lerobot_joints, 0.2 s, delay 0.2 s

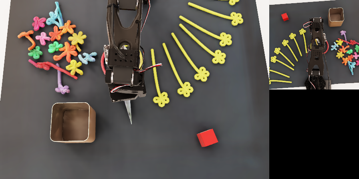R joints 3 50 -43 85 -73, 264 -15 15, -3 1 -100, -20 98 1, 24. Camera 385 14 561, -24 -1 -97, -4 100 0
{"j1.pos": 2.8, "j2.pos": 49.7, "j3.pos": -42.5, "j4.pos": 85.1, "j5.pos": -73.4, "grip.pos": 21}

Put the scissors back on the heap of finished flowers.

{"j1.pos": 2.3, "j2.pos": 49.5, "j3.pos": -49.6, "j4.pos": 91.0, "j5.pos": -73.9, "grip.pos": 21}
